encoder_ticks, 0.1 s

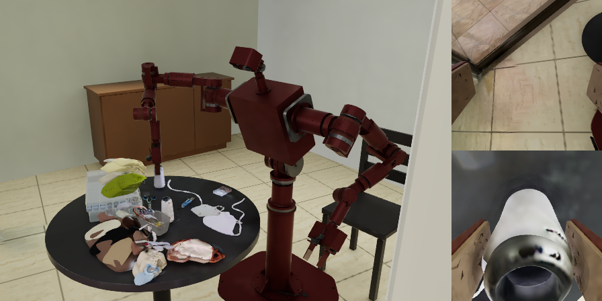R joints 25 39 -15 -106 88 78 86, 439 -409 94, 0 -1 -100, -52 -86 1, 44. L joints 120 87 -74 -116 40 25 -19, 267 406 -54, 68 0 -73, -25 -94 -23, 74. Base. Camera 1341 1177 850, -60 -72 -34, -77 64 0
2337,2491,1879,845,3050,2931,3025,44,3418,3040,1203,727,2504,2331,1834,74,0,0,2048

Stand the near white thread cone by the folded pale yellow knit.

2333,2493,1877,846,3045,2926,3025,28,3418,3040,1203,727,2504,2331,1834,74,0,0,2048
